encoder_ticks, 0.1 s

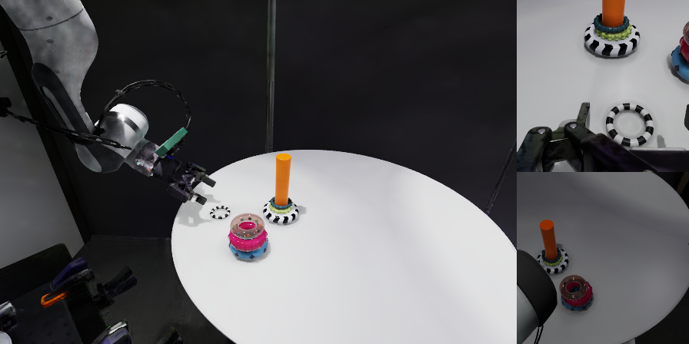R joints 23 27 4 -129 -88 122 -25, 548 77 70, 53 -67 -52, -79 -61 -1, 88. Camera 185 -493 500, 61 63 -48, 71 -70 -1
2309,2359,2090,579,1047,3433,1759,88

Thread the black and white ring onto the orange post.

2319,2396,2091,602,1061,3406,1768,88
